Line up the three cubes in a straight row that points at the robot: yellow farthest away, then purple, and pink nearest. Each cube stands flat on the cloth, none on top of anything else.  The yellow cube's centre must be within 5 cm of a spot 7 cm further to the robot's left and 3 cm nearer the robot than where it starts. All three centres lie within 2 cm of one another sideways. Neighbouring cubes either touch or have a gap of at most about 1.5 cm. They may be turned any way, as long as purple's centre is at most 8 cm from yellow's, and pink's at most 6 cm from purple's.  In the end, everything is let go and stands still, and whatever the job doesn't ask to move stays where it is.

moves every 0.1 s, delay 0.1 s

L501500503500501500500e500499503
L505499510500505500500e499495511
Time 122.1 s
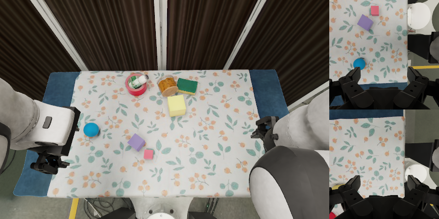C567 R559618269501600499497499400085e554532152 L436619274501600497493497400085e429531159

L512499522500510500500e498489525
L522501536500518499500e497483543
L532505552499524499500e498477564
L543512565498530500500e502474585
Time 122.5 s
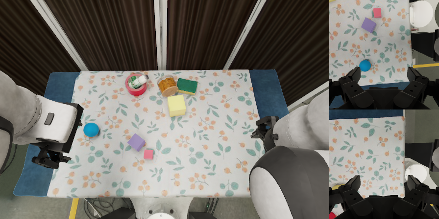C567 R559618269501600499497499400085e554532152 L440617281501600501481501402085e428529165

L552521575497534500500e508476602
L562531582496537500500e516482615
L571541585496539500500e524491621
L578552584496541501500e533502623
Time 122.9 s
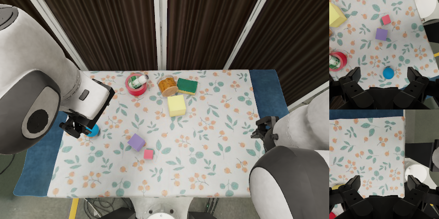C567 R559618269501600499497499400085e554532152 L454620298501600502453502412085e429525184

L584561580497542501500e541515620
L588569572497542501500e547526612
L588575563498540500500e551536602
L586577553498538501500e553544590
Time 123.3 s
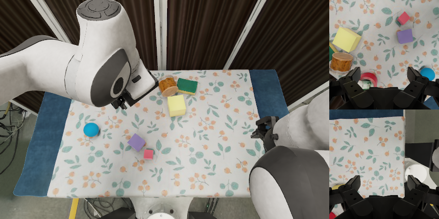C567 R559618269501600499497499400085e554532152 L478636319501600501421501439085e439527214

L579577544499536501500e553548576
L570572535499532501500e549549562
L558564527500527501500e543546549
L544552521500522501500e535539536
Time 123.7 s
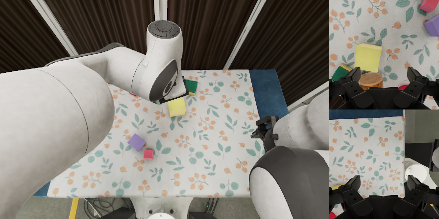C567 R559618269501600499497499400085e554532152 L502657329500600500405500470085e453538235

L528536516500515501500e525529524
L514520512500509500500e515518514
L505508510500505500500
L501502507500503500500
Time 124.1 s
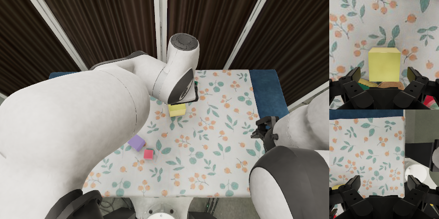C567 R559618269501600499497499400085e554532152 L512668332500600500401500484085e460546243

L500501505
L500503502
L501504501
L501504500
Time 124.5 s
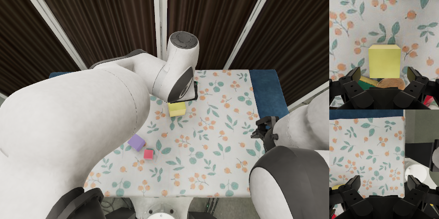C567 R559618269501600499497499400085e554532152 L511668334500600501401500485085e460547243

L501504500
L501504500
L501503500
hold
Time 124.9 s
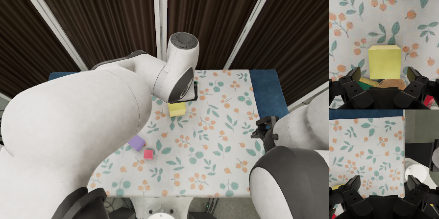C567 R559618269501600499497499400085e554532152 L512669334500600500401500486085e461547243

hold
hold
hold
hold
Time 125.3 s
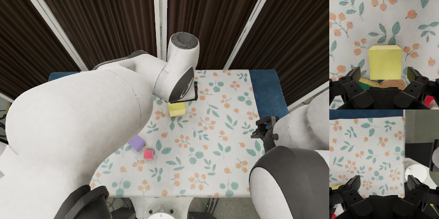C567 R559618269501600499497499400085e554532152 L512669334500600500401500486085e461548244

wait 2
L500510501
L500520502500499500500
L500528502
L501533503501498499500
L502532504
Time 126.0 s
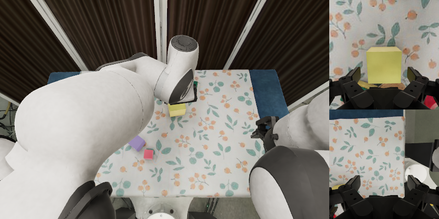C567 R559618269501600499497499400085e554532152 L511673333499600498401499486085e462549245

L502528505
L502521505
L503515505
L503509505
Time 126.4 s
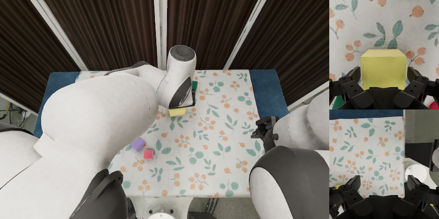C567 R559618269501600499497499400085e554532152 L511681333499600498401499485085e464553248

L503506505
L503504504502499499460
L502504503502499499460
L502503503502499499460
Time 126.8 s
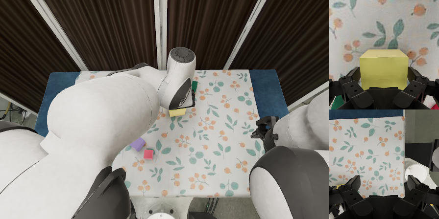C567 R559618269501600499497499400085e554532152 L511683333499600498401499485077e464554248

L502502503502499499460
L499497498502499499460
L496492493502499499460
L497483494502499499460
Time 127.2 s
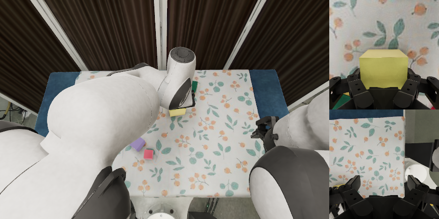C567 R559618269501600499497499400085e554532152 L511683333499600499401499485067e464554248

L497474494
L497475494
L496479493
L494486490
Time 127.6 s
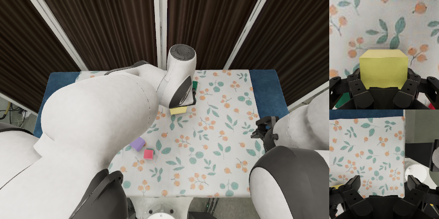C567 R559618269501600499497499400085e554532152 L512679335501600500401501485067e464553247

L494491489
L494494489
L494494489
L495493491
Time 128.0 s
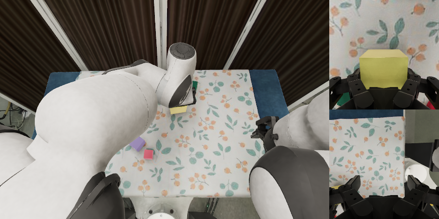C567 R559618269501600499497499400085e554532152 L512678334501600500401501485067e463551246

L496493493
L498495496
L500498499
hold
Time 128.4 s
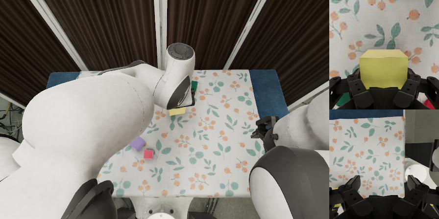C567 R559618269501600499497499400085e554532152 L510676332501600500401501484067e462549245

L501503502
L501503502
L501503502
L501503502
L501503502
L501503503
L501503503
L501503503
L501502503
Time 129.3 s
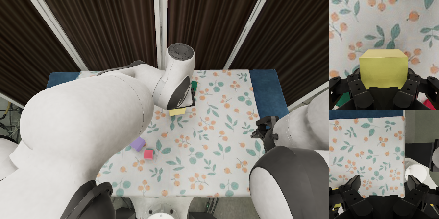C567 R559618269501600499497499400085e554532152 L510676331500600500401500484067e462549244

L501501503
L502500504
L502499504
L502499504
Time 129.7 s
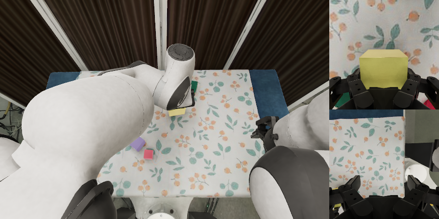C567 R559618269501600499497499400085e554532152 L510676331500600500401500484067e462549245

L501500502
L486501495500504500490
L473501489500507501490
L471501488500508500490
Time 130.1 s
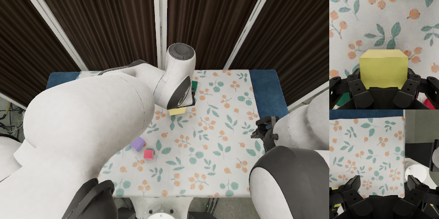C567 R559618269501600499497499400085e554532152 L510677332500600500401500485067e462549245

L465500485499510500490
L465497482500510499490
L467495481500510499490
L473493481500509499490
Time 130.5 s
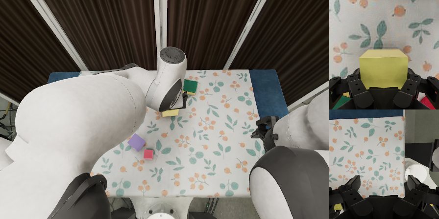C567 R559618269501600499497499400085e554532152 L502680331499600500400499491067e460549245

L478495481500507499490
L482497483500506498490
L485499484500505498490
L486500486500504498490
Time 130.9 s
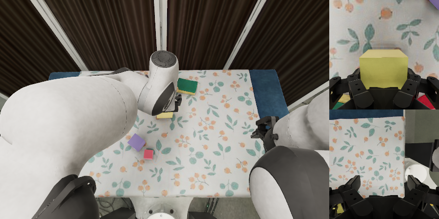C567 R559618269501600499497499400085e554532152 L497681329498600500400498496067e458547244

L488498487500504499490
L490499488500503499490
L492500489500503499490
L493501490500503498490
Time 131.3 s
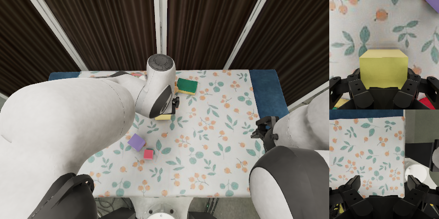C567 R559618269501600499497499400085e554532152 L495682328498600500400498497067e457547245

L494500491500503498490
L494499492500503499490
L494498492500503499490
L494498492500503499490
L494498492500503499490
L494498492500503499490
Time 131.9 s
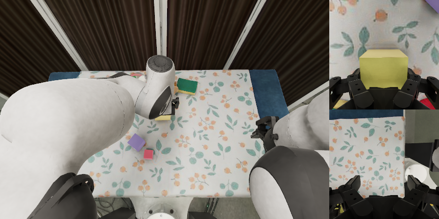C567 R559618269501600499497499400085e554532152 L495683328499600501400499497067e457547245

L494498492
L494498492
L495498493
L498498495
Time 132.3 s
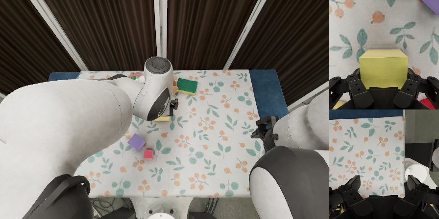C567 R559618269501600499497499400085e554532152 L494683326499600501400499500067e456546244

L501498498
L503498501
L503498503
L503498503
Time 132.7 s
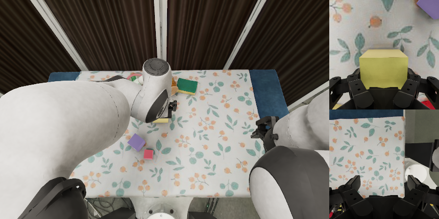C567 R559618269501600499497499400085e554532152 L493683325499600500400499500067e456545243

L502498504
L502499503
L502499503
L502500503
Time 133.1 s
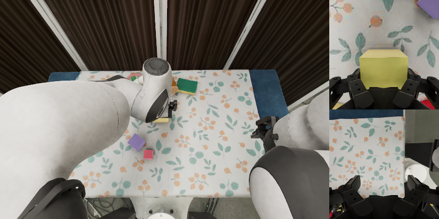C567 R559618269501600499497499400085e554532152 L493682325499600500400499500067e456545243

L502500502
L502501502
L501501501
L501502501
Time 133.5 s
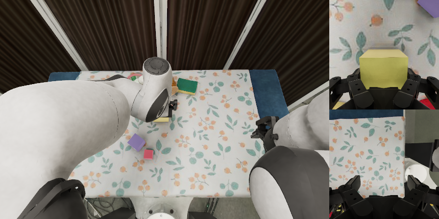C567 R559618269501600499497499400085e554532152 L494682326500600501400500500067e456545243

L501502500
L501502500
L500502500
L500502500
L500502500
L500502500
L500504500
L500505501
L500504501499500500518
L501502501499500500518
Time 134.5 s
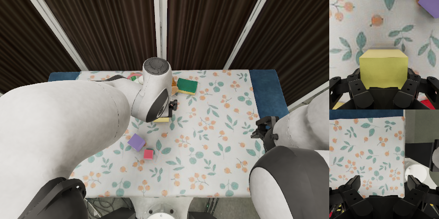C567 R559618269501600499497499400085e554532152 L494682325500600500400500500067e456545243

L500483499499500500518
L498465497500500500514
L497453495500497500500
L495445493500494500500
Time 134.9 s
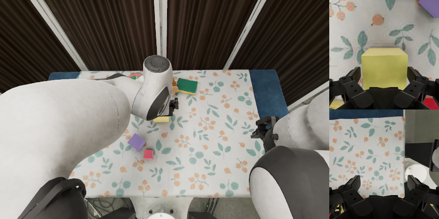C567 R559618269501600499497499400085e554532152 L494680326500600500400500499085e455544243

L489452484500487500495
L482462476500480500495
L475478466500476501495
L470490458500473501500
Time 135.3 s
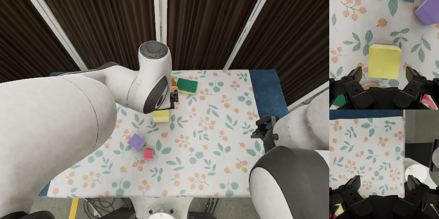C567 R559618269501600499497499400085e554532152 L493667325501600500401501487080e452538236

L468496453500472501500
L468498452501472500500
L469497453501471500500
L469497453502471499500
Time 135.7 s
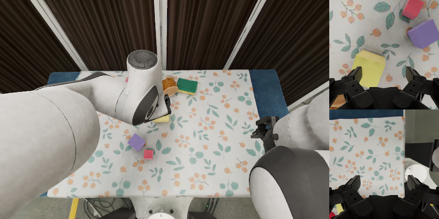C567 R559618269501600499497499400085e554532152 L485667315499600498408498461080e449534229

L469497453502471499500
L470498454502472499500
L478497463502480499500
L481499466502482499500
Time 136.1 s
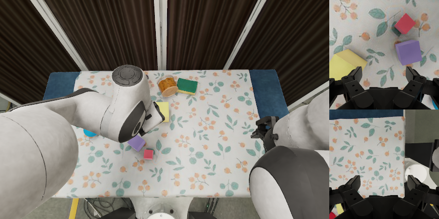C567 R559618269501600499497499400085e554532152 L477668305499600498422498437080e445530223

L484501470502483499500
L485503472502484500500
L487503476502487500500
L490504480503491500500
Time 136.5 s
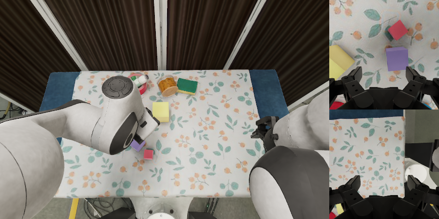C567 R559618269501600499497499400085e554532152 L473670299499600498434498425080e442528219

L492505484503494500500
L493505486503496500500
L493505486502496500500
L494505487502497500500
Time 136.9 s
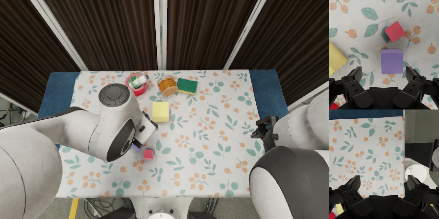C567 R559618269501600499497499400085e554532152 L471672296500600498438498421080e442528219

L494506488502497500500
L495507489502497500500
L496505490502497500500
L497504492
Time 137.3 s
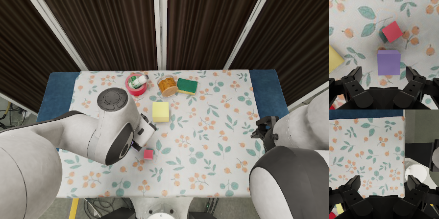C567 R559618269501600499497499400085e554532152 L470673294500600498440499420080e442528219

L498502493
L498502494
L498502494
L498502494
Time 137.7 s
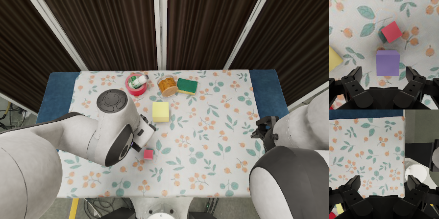C567 R559618269501600499497499400085e554532152 L469674294500600499441499419080e442528219

L498501494
L498500495
L499498497
L499497499
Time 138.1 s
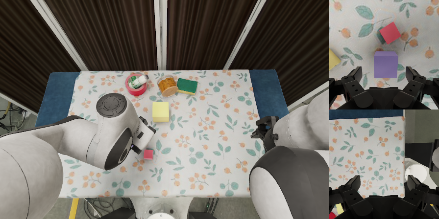C567 R559618269501600499497499400085e554532152 L469675292500600500442499419080e442528219

L499496500
L499496501
L499497500
L499498500
